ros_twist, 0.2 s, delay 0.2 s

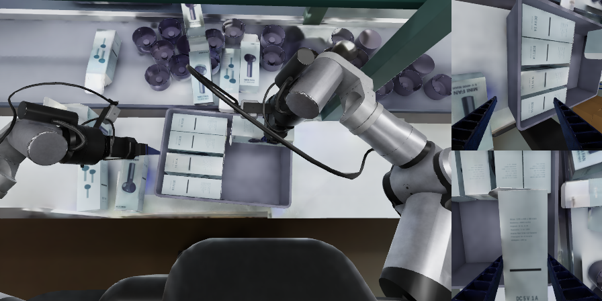R 417 -120 172, 2 26 -96, 100 -10 0, 61. L 346 215 157, 16 -55 -82, -7 -84 54, 85. Camera 167 11 884, 25 -3 -97, 0 -100 3

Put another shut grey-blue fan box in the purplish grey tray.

right_twist: {linear: {x: 0.000, y: 0.000, z: 0.000}, angular: {x: 0.00, y: 0.00, z: 0.00}}
right_gripper: {position: 0.058}
left_twist: {linear: {x: -0.022, y: 0.084, z: -0.064}, angular: {x: 0.62, y: 0.19, z: -0.03}}
left_gripper: {position: 0.086}
